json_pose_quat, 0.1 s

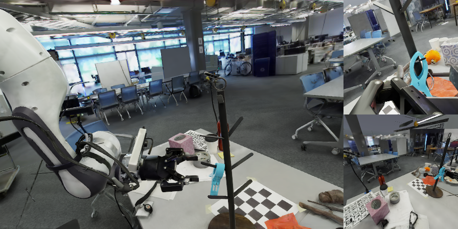R 571 -78 297, 76 -64 -5, -63 -71 -31, 68. Camera 319 -423 609, 47 82 -31, 83 -54 -16
{"arm": {"position": [0.571, -0.078, 0.297], "rotation": [0.130, 0.633, -0.355, 0.675], "gripper": 0.068}}

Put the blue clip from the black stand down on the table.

{"arm": {"position": [0.600, -0.094, 0.287], "rotation": [0.152, 0.599, -0.359, 0.699], "gripper": 0.063}}
